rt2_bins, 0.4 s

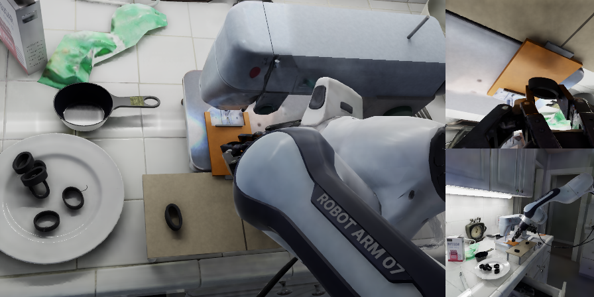R 741 -13 113, 46 27 -84, -50 87 0, 32. Camera 457 198 709, 41 -27 -87, -12 -96 25

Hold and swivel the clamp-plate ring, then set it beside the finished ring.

0 128 128 128 128 128 128 254
